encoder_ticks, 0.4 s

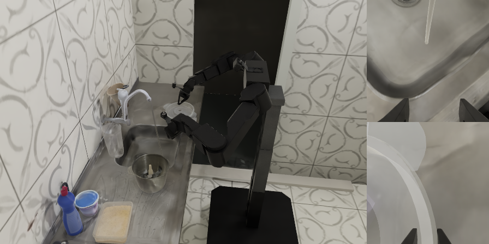R joints -44 61 67 -101 -92 -24 37, 449 -294 98, 46 32 -83, 12 -95 -30, 14. L joints 64 -61 -77 114 86 12 -52, 416 204 198, 31 -43 -85, -61 -77 17, 36. Camera 161 1562 1226, 11 -82 -56, -99 -14 0
1545,2746,2805,899,999,1779,2467,14,2778,1353,1169,3340,3022,2189,1452,36

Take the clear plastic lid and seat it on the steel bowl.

1521,2672,2791,826,1049,1745,2502,0,2743,1442,1196,3393,3033,2347,1475,38
